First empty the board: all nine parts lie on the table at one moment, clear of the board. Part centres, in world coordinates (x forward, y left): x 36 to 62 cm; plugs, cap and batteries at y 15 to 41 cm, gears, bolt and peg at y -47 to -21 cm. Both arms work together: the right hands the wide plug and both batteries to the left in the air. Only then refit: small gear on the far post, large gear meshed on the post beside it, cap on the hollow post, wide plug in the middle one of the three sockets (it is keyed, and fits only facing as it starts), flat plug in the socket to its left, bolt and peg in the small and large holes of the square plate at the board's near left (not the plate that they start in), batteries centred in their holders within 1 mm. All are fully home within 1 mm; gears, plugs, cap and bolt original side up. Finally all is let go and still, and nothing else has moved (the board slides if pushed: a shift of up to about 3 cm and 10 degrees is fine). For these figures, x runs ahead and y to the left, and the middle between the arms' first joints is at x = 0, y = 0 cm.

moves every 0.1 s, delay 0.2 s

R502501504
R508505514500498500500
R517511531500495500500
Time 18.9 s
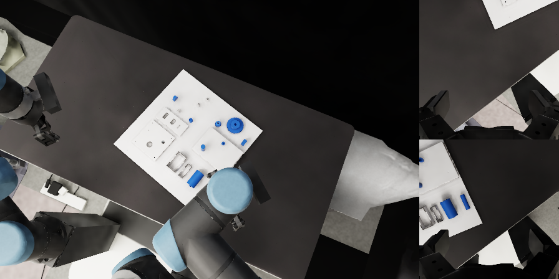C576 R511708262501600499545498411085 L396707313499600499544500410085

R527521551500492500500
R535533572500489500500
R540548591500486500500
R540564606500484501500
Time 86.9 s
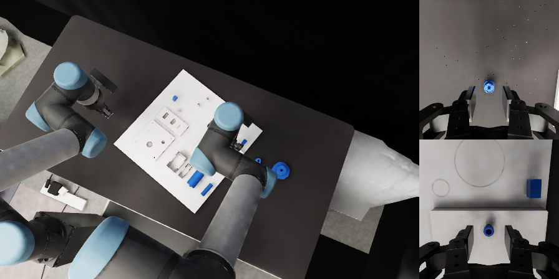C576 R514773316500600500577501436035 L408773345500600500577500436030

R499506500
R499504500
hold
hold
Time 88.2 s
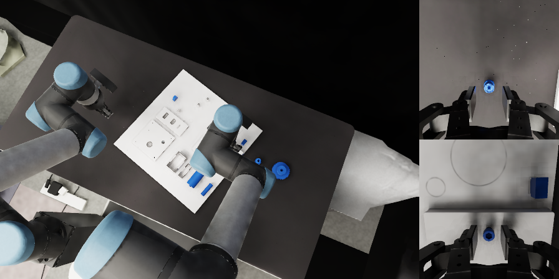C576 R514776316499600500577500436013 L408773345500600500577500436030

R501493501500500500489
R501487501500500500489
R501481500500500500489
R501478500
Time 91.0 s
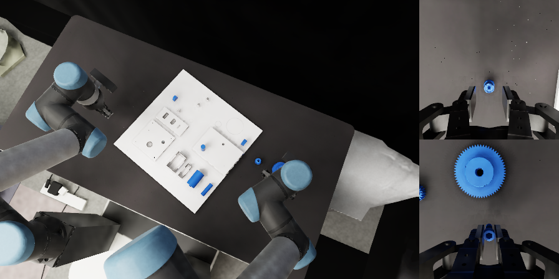C576 R557773277500600500577500436012 L408773345500600500577500436030

R501502497
R500501498
hold
hold
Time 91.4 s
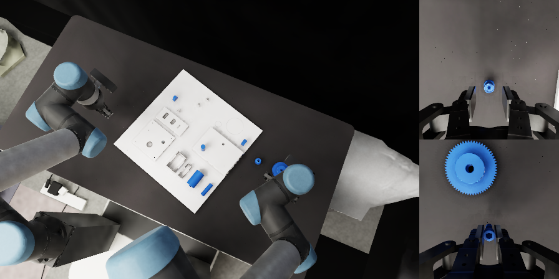C576 R558774276500600500577500436012 L408773345500600500577500436030

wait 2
R500503501
R500509501
R500513501
R499512501
R499510500
R499507500
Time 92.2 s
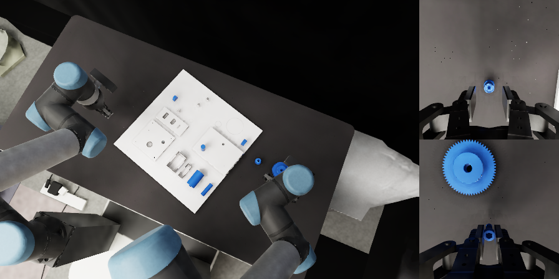C576 R558775275500600500577500436012 L408773345500600500577500436030

R499504500
R499503500
R499503500
R499502500
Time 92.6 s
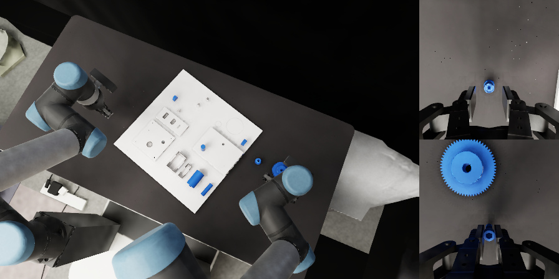C576 R558777275500600500577500436012 L408773345500600500577500436030

R499502500
hold
hold
hold
L508499504
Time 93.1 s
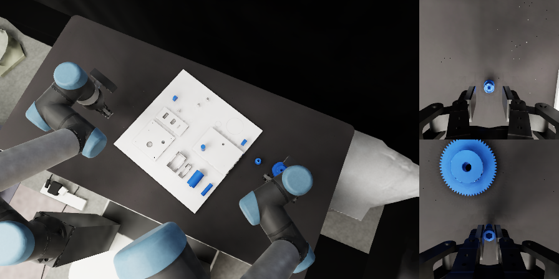C576 R558777275500600500577500436012 L408773345500600500577500436030

L530497514
L562494527
L598492537
L630491542500501500500
L609494533
L622495528
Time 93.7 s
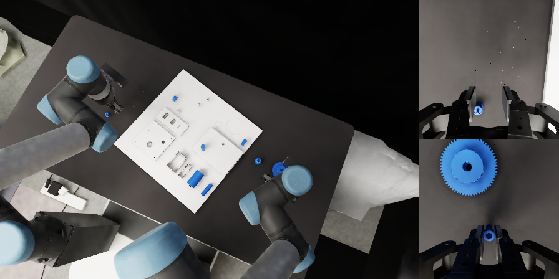C576 R558777275500600500577500436012 L424771352500600500577500436030

L623497521500502500500
L622499515
L603500509
L573501504
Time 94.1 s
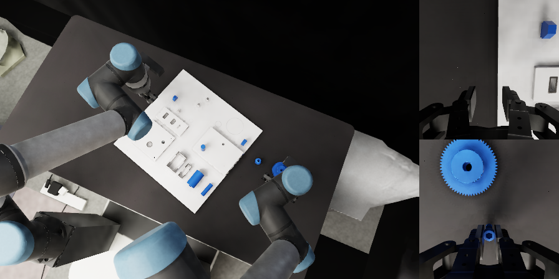C576 R557777275500600500577500436012 L453770359500600500576500435030

L545501501
L524502500
L512502499
L505501499
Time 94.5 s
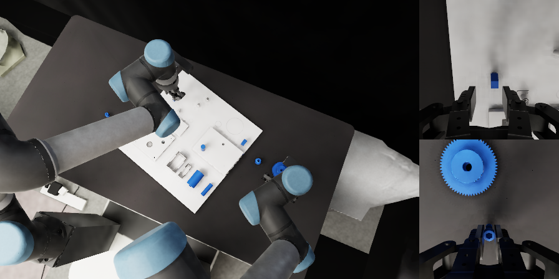C576 R557777275500600500577500436012 L470770360500600500576500435030

hold
L497500500
L496500500
L496500500
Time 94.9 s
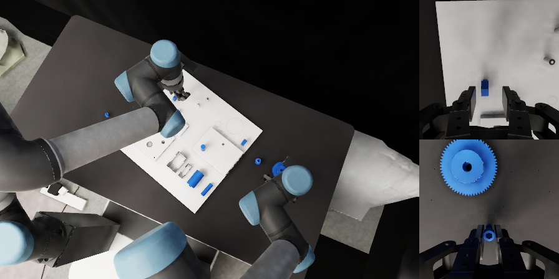C576 R558777275500600500577500436012 L472770360500600500576500435030

L496500500
L497499501
L498499501
L499498501
L500498501
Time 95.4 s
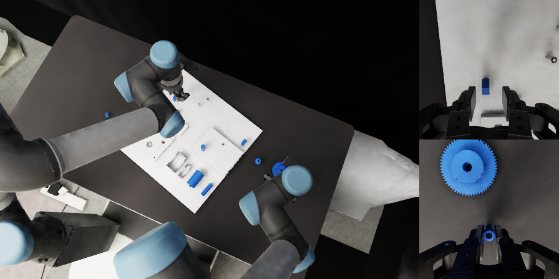C576 R558777275500600500577500436012 L471770359500600499576500434030

hold
hold
hold
hold
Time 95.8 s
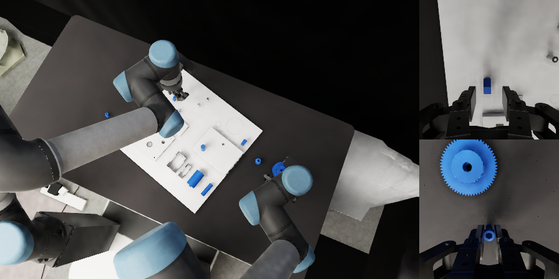C576 R558777275500600500577500436012 L471770360500600500576500435030

L500506500
L499518501500498500500
L498525501
L497524500
L497519500
L498513499
L498509499
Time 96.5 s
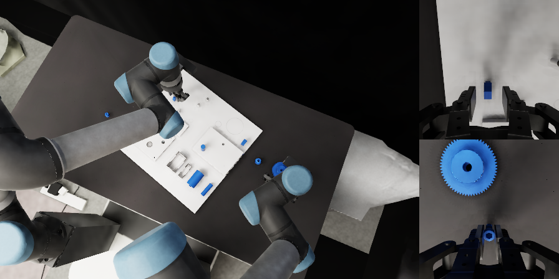C576 R558777275500600500577500436012 L471774360501600500576500435030

L498507499
L498506499
L498505499
L499504499
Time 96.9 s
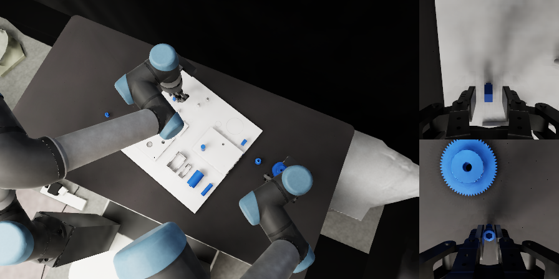C576 R558777275500600500577500436012 L471775360501600500577500436030

L499502499
hold
hold
hold
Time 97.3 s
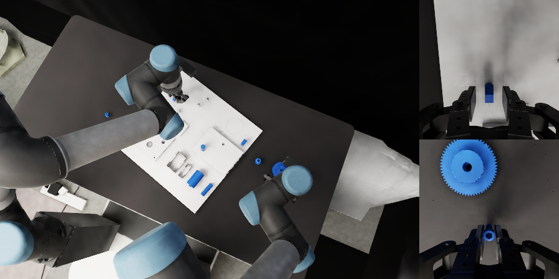C576 R558777275500600500577500436012 L470776360500600500577500436030

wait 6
R500500500500500500514 L501499500500500500470
R500500500500500500509 L501499500500500500470
R500500500500500500509 L501499500500500500470
R500500500500500500509
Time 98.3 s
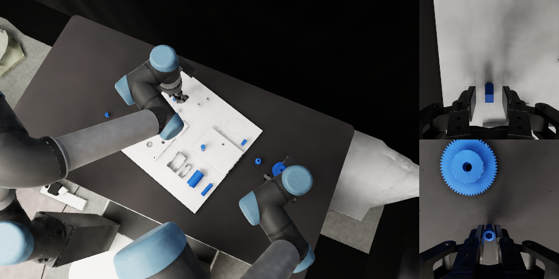C576 R558777275500600500577500436012 L470777360500600500577500436030

R500500500500500500508 L501499501500500500479
L501499501500500500491
R500494500500500500516 L501495500500500500491
R500488500500500500516 L500491500500500500491
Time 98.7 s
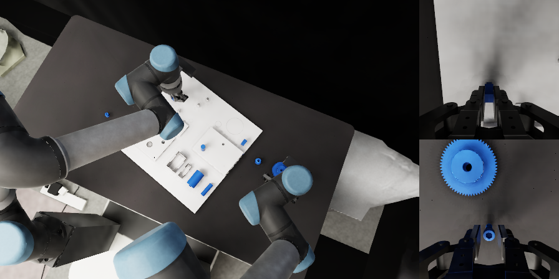C576 R558777275500600500577500436020 L470776360500600500577500436009

R500482500500500500516 L500487500
R501480501500500500516 L500486500
R501483501500500499509 L500489500
R501488501 L500493500
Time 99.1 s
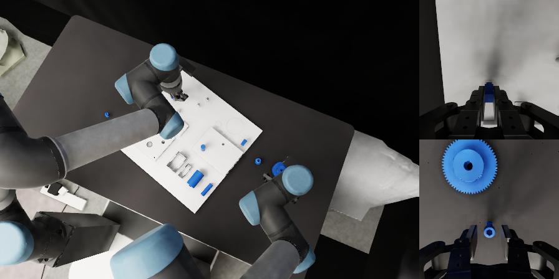C576 R557775275499600499577500436036 L470774360500600500577500436009

R501492501 L500496500
R501495501
R502497501
R502498501
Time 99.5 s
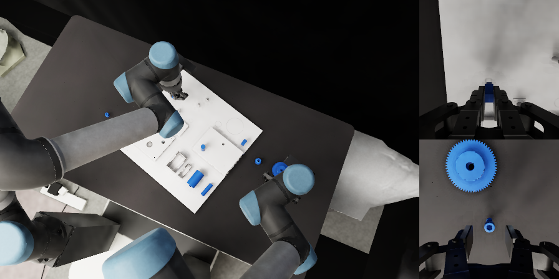C576 R557772275500600499577500436036 L470772360500600500577500436009

hold
hold
hold
hold
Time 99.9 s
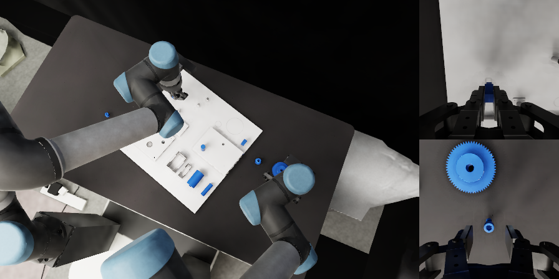C576 R558771275500600499577499436036 L470772360500600500577500436009

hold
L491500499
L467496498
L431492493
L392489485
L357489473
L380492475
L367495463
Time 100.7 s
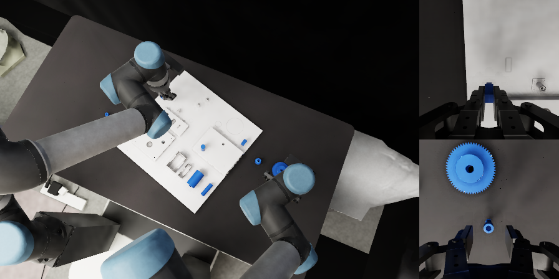C576 R558771276500600500577499436036 L453770358500600500577500436009

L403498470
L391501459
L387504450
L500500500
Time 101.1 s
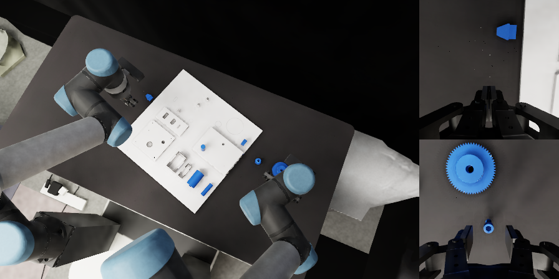C576 R558771276500600500577499436036 L424769350500600500577500436001

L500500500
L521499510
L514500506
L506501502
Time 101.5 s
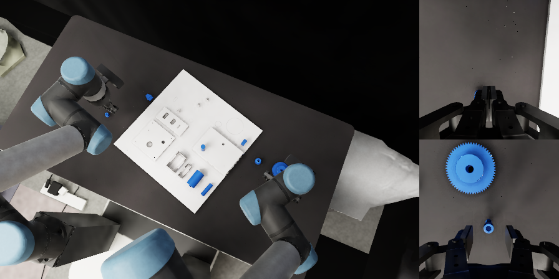C576 R558772275500600499577499436036 L417768347500600500577500436001

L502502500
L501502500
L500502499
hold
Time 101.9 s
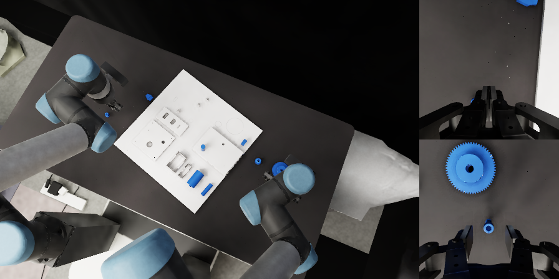C576 R558772275500600499577499436036 L418768348500600500577500436001

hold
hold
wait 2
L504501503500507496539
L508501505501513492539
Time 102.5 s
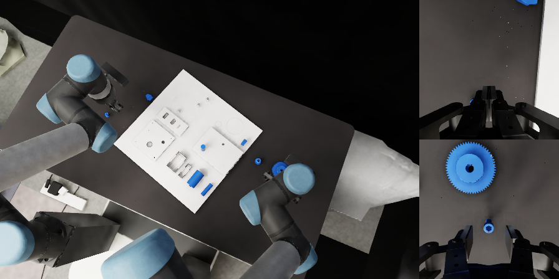C576 R558772275500600499577499436036 L418769348500600499577500436001

L512502507501520489539
L514502509501524486539
L515503510501526485531
L515503510501527484515
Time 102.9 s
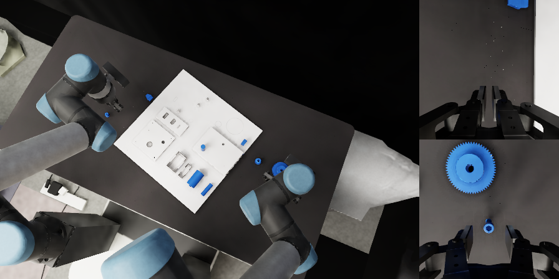C576 R558772275500600499577499436036 L420769349506600500569495428024

L516503511501527484500
L516502512502527483500
L516502512502527483500
L517502512502528483500
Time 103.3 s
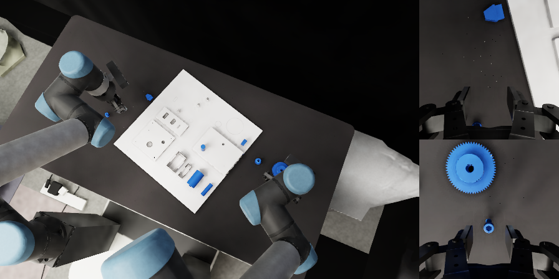C576 R558772275500600499577499436036 L424770351519598497550488414040

L517502513502528483500
L517502513502528484500
L517501513502528484500
L516501513502527484500
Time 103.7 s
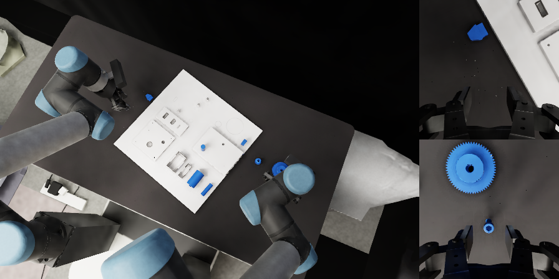C576 R558772275500600499577499436036 L428771353531595492527484405040

L516501513502527483500
L516502513501527483500
L516502513501527483500
L516502512501527484500
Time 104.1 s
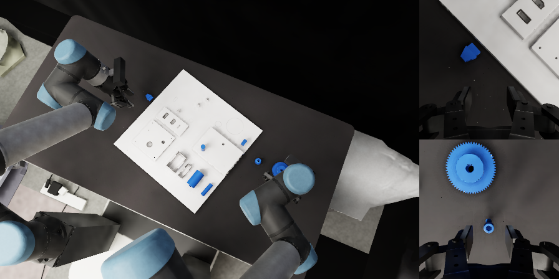C576 R558772275500600499577499436036 L433771356540590485502483401040

L512501510501521487500
L512501509501520488500
L511501509501519489500
L510501508501517490500
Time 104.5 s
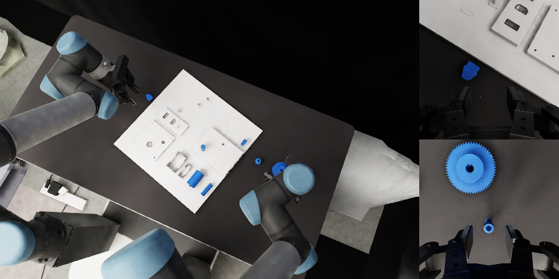C576 R558772275500600499577499436036 L436772358547585476480485403040

L510501508501517490500
L509501508501516490500
L509501508501515490500
L508501507501513491500
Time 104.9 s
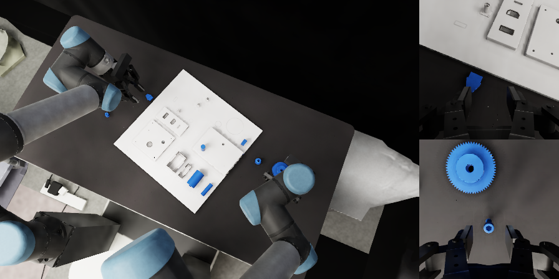C576 R558772275500600499577499436036 L439772360550581470464487407040

L507501507501512492500
L506501506501511493500
L506500506500510494500
L505500506500510494500
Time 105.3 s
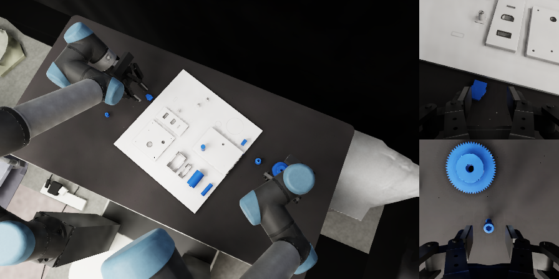C576 R558772275500600499577499436036 L441773361552578465453491412040

L505500505500509494500
L504500505500508495500
L503500504501506496500
L502500504501506496500
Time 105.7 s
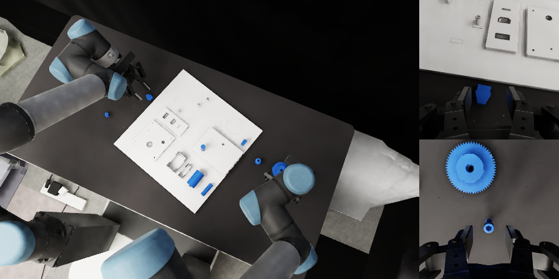C576 R558772275500600499577499436036 L443773362552575460446493416040

L502500504501505496500
L502500504500505496500
L502500504500505496500
L502500504500505497500
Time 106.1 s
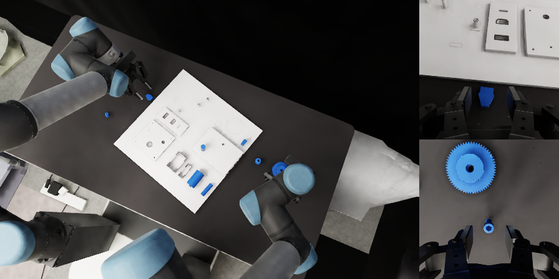C576 R558772275500600499577499436036 L444773363552574458442495419040

L502500504500505497500
L502500504500505497500
L502500504500505497500
L502500504501505496500
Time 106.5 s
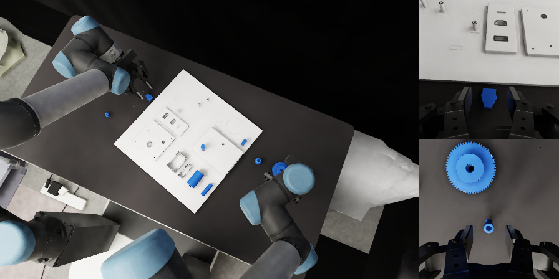C576 R558772275500600499577499436036 L444773363552573456438497422040

L502500504501505496500
L502500504501504497500
L501500503500503497500
L501499503
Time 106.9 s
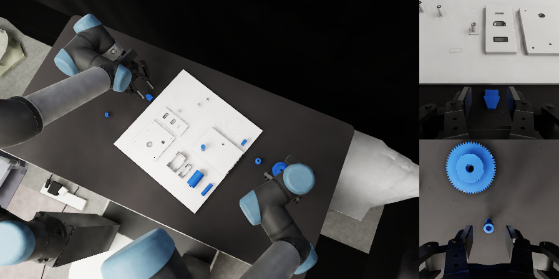C576 R558772275500600499577499436036 L445773364552572454435499424040

L500499502
L499499502
L499499502
L499500502
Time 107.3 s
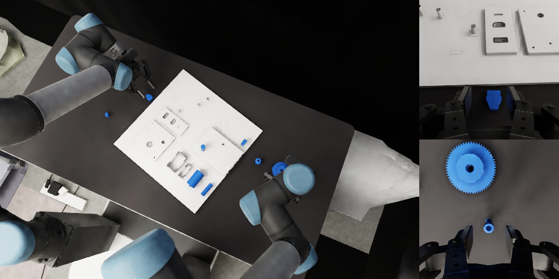C576 R558772275500600499577499436036 L446773364552571452433499425040

hold
hold
hold
hold
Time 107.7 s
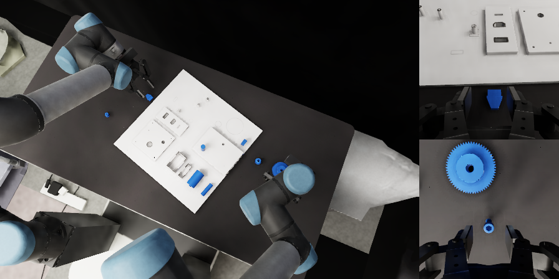C576 R558772275500600499577499436036 L445773365553570453433500425040

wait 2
L500502498
L499504497
L499506495
L499507494
L499507494
L499507494500500501500
L499506494
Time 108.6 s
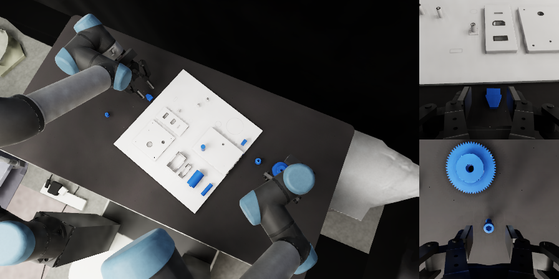C576 R558772275500600499577499436036 L445774364553570453434500425040

L499506495
L500505495
L501505496
L501505496
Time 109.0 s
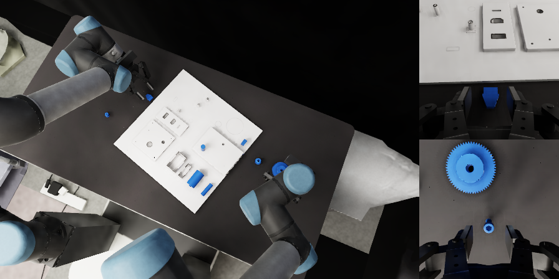C576 R558772275500600499577499436036 L445775363553571453434500425040

L502505496
L502505496
L502505497
L502505497
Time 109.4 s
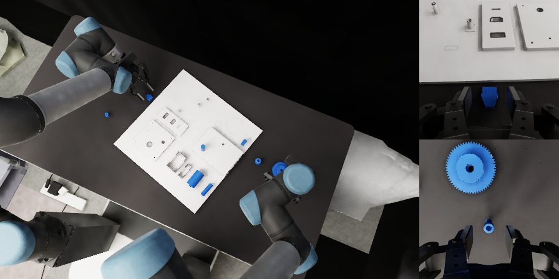C576 R558772275500600499577499436036 L445776363553571453434500425040

L502505497
L502505497
L502505497
L502505497
